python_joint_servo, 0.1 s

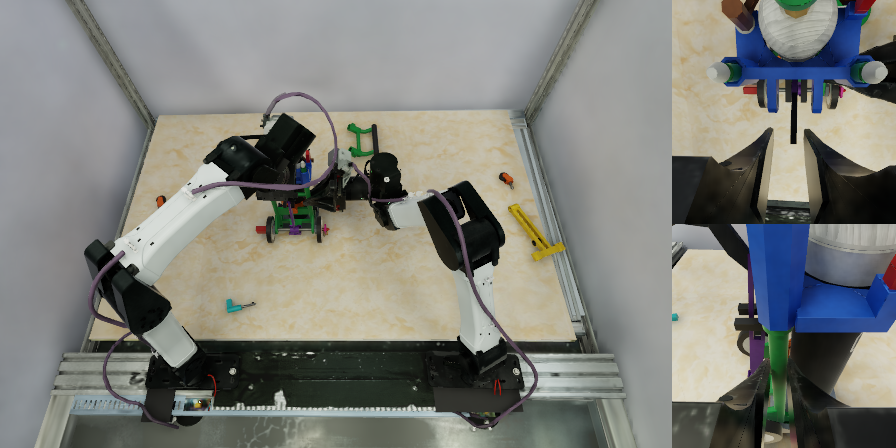R joints 29 121 64 56 -62 -2, 372 55 136, 1 100 1, 100 -1 1, 12. L joints -42 96 101 -67 -26 -34, 324 101 238, 61 5 -79, 0 -100 -6, 26. Camera -158 -46 946, 49 4 -87, 1 -100 -4
right.servo_j([0.500, 2.114, 1.125, 0.973, -1.087, -0.034])
right.gripper.move(0.012)
left.servo_j([-0.730, 1.678, 1.764, -1.162, -0.462, -0.587])
left.gripper.move(0.026)

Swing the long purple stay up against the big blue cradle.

right.gripper.move(0.026)
left.servo_j([-0.730, 1.678, 1.764, -1.162, -0.463, -0.587])
